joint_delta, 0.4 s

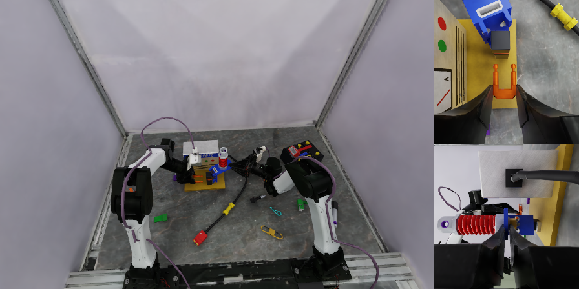R joints 18 132 55 76 -39 89, 431 -22 101, 53 84 1, 1 1 -100, 6. L joints -5 116 84 -52 49 80, 386 161 77, 0 -77 -64, -100 -2 2, 38. Camera -123 67 893, 65 -2 -76, -5 -100 -2

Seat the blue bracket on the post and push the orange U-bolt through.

R505511506501454499494 L500500500500500500462
